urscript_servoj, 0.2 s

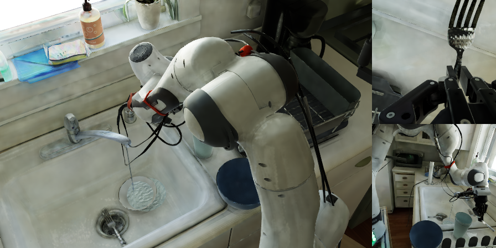R joints -1 25 -19 -113 -20 143 85, 594 -259 91, 1 -35 -94, 100 6 -1, 13. Camera -56 425 1071, 44 -51 -74, -76 -65 0
servoj([-0.0166, 0.4327, -0.3316, -1.9697, -0.3472, 2.4924, 1.4856])
rq_move(217)

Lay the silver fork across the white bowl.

servoj([0.0483, 0.3071, -0.3415, -2.1128, -0.4012, 2.4906, 1.5695])
rq_move(255)
